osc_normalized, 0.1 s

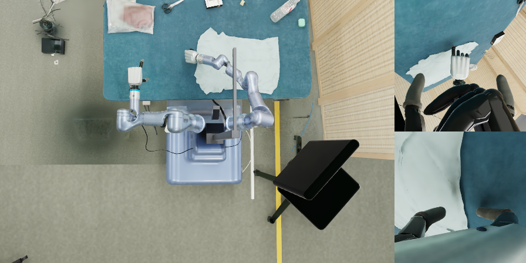R 452 90 30, 19 -42 -89, 15 91 -39, 43, tips -3 94 123, -14 132 144, -27 84 109, -35 83 78, -49 86 64. L 320 411 205, 47 -67 -57, 85 18 50, 98, tips 30 66 140, 39 151 145, 49 71 98, 49 79 70, 61 81 55. Camera -123 196 1939, 4 -6 -100, -1 -100 6

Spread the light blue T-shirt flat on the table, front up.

[-0.001, 0.019, 0.027, 0.026, -0.002, 0.000, 0.00, 0.000, 0.000, 0.000, 0.000, 0.000, 0.000, 0.000, 0.000, 0.000, 0.000, 0.000, 0.000, 0.000, 0.000, 0.000, 0.000, 0.000, 0.000, 0.000, 0.000, 0.000, -1.00, 0.000, 0.000, 0.000, 0.000, 0.000, 0.000, 0.000, 0.000, 0.000, 0.000, 0.000, 0.000, 0.000, 0.000, 0.000]
